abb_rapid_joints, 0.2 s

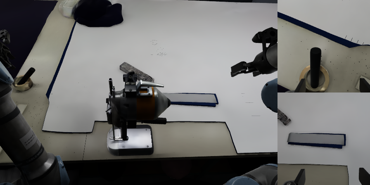R joints -72 -54 -112 -77 83 15, 379 -451 419, 47 2 -88, 2 -100 -1, 88. L joints -55 -118 -73 -82 74 103, 669 617 208, 12 -26 -96, -92 -38 -1, 87. Camera -120 -1 896, 65 -6 -76, -4 -100 5
T_ROB_R: MoveAbsJ [-71.8,-54.5,-111.8,-76.9,82.6,15.1], vmax, fine, tool0;
T_ROB_R: g_MoveTo 87.6;
T_ROB_L: MoveAbsJ [-54.8,-118.0,-72.8,-82.1,73.8,103.1], vmax, fine, tool0;
T_ROB_L: g_MoveTo 87.5;

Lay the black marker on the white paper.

T_ROB_L: MoveAbsJ [-56.5,-130.8,-56.9,-88.3,76.8,113.9], vmax, fine, tool0;
